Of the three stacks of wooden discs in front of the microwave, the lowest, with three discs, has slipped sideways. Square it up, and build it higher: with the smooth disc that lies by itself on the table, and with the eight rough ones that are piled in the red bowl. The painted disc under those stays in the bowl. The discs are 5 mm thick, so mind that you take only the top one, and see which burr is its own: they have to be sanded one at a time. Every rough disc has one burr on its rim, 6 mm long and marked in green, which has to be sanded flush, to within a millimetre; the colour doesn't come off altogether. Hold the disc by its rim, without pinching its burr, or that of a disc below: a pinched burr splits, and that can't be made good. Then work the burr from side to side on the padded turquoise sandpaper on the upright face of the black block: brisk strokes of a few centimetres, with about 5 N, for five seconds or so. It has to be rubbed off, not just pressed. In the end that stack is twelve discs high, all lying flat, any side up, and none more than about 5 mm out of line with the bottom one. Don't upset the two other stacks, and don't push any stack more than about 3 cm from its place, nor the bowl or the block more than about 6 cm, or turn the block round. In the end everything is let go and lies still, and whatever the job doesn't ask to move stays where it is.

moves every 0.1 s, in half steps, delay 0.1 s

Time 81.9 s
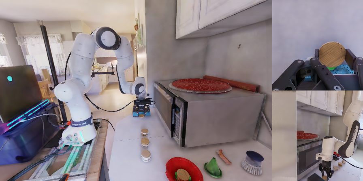C516 R507618472500600500400500501050e459464417

R481500518
R521498516
R563494514
R569494517
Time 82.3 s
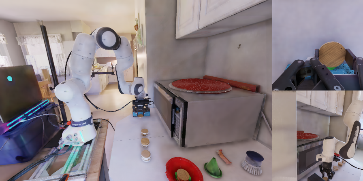C516 R506619474500600500400500501050e459464417

R523498519
R470502518
R427502517
R423500519
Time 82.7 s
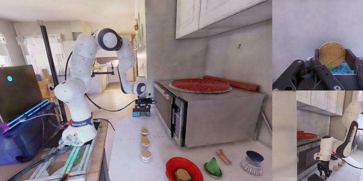C516 R510618474501600500400501502050e460465417

R465494520
R516488521
R557486520
R566486523
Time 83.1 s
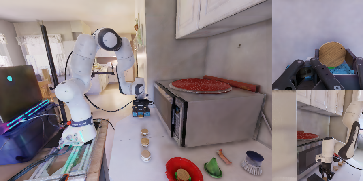C516 R506620474500600499400500501050e460465418

R524490524
R473496527
R432496527
R423496527
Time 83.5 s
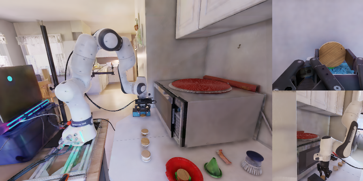C516 R510619475501600499400501502050e461466418

R464494527
R512488525
R554488527
R562488527
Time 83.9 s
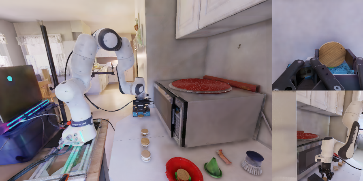C516 R506620475500600498400500501050e460465418

R525490529
R476494529
R436494528506498503490
R428494529
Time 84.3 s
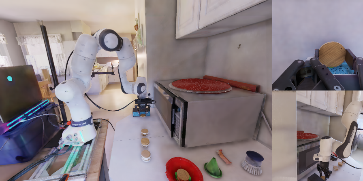C516 R510619475500600498400501502050e461466418

R464492527
R513488528
R552486529
R559486530
